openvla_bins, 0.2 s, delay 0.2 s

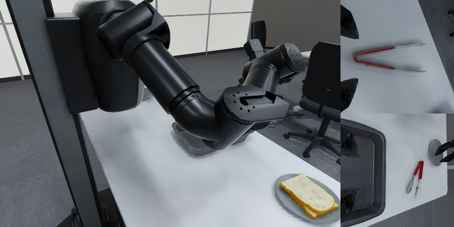R 238 -70 862, -33 25 91, 90 -22 38, 50. L -74 -169 1316, 56 72 41, 1 49 -87, 65. Camera 624, 0 -87 -49

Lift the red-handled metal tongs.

128 128 128 128 128 128 137 128 128 129 128 128 129 184
